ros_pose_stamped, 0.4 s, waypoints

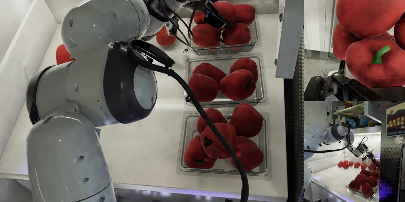R 768 -257 114, 15 -62 -77, 98 19 3, 87. Camera -34 -200 848, 57 18 -80, 1 -98 -21
pose: {position: {x: 0.7680, y: -0.2572, z: 0.1140}, orientation: {x: 0.603, y: 0.722, z: -0.203, w: 0.271}}
gripper: {position: 0.0874}

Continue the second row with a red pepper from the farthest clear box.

pose: {position: {x: 0.7677, y: -0.2588, z: 0.1091}, orientation: {x: 0.600, y: 0.723, z: -0.201, w: 0.276}}
gripper: {position: 0.0471}
